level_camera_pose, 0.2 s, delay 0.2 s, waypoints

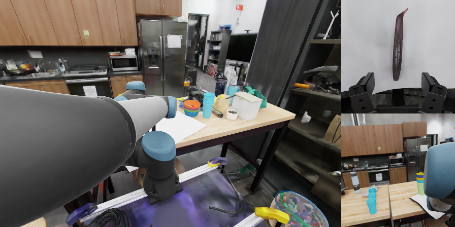R -135 463 546, 3 100 -6, 88 0 47, 60. Camera 520, 0 48 88, 100 0 0
R466616386503600494588500547060

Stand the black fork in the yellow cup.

R466625386503600494591500542060
